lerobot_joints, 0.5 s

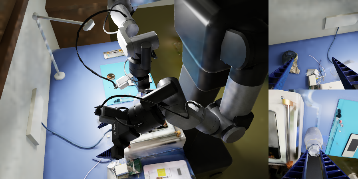R joints -81 -33 80 -114 -74 83 1, 233 -18 160, 2 0 -100, 17 -99 0, 32. L joints -7 9 7 -138 13 82 93, 438 231 268, 81 -9 -58, -14 -99 -3, 103. Camera 395 538 846, -15 -64 -75, -97 23 0
{"right_j1.pos": -81.3, "right_j2.pos": -32.5, "right_j3.pos": 79.9, "right_j4.pos": -114.1, "right_j5.pos": -73.5, "right_j6.pos": 83.5, "right_j7.pos": 1.3, "right_grip.pos": 31, "left_j1.pos": -7.1, "left_j2.pos": 9.2, "left_j3.pos": 7.4, "left_j4.pos": -137.9, "left_j5.pos": 13.5, "left_j6.pos": 82.5, "left_j7.pos": 93.1, "left_grip.pos": 100}

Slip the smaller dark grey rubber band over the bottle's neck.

{"right_j1.pos": -81.2, "right_j2.pos": -32.9, "right_j3.pos": 79.8, "right_j4.pos": -114.8, "right_j5.pos": -73.3, "right_j6.pos": 83.2, "right_j7.pos": 1.0, "right_grip.pos": 70, "left_j1.pos": -7.1, "left_j2.pos": 9.2, "left_j3.pos": 7.4, "left_j4.pos": -137.9, "left_j5.pos": 13.5, "left_j6.pos": 82.5, "left_j7.pos": 93.1, "left_grip.pos": 100}
